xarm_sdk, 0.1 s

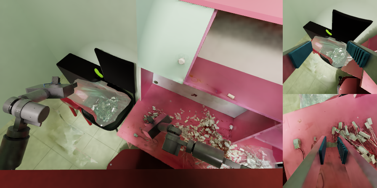R 352 -48 47, 42 32 -85, 65 -76 3, 22. L 468 373 291, 74 0 -67, 1 -100 1, 74. Base. Camera 60 -1 846, 54 -1 -84, -1 -100 0
right.set_servo_cartesian([352.1, -47.9, 47.2, 178.2, -31.7, 41.2])
right.set_gripper_position(258)
left.set_servo_cartesian([467.8, 372.7, 291.1, 179.2, -48.0, 1.2])
left.set_gripper_position(850)
base.move(0.0, 0.0, 0.0)

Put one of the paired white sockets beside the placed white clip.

right.set_servo_cartesian([328.9, -16.8, 43.7, 179.5, -30.3, 40.8])
right.set_gripper_position(190)
left.set_servo_cartesian([467.8, 372.8, 290.9, 179.2, -48.0, 1.2])
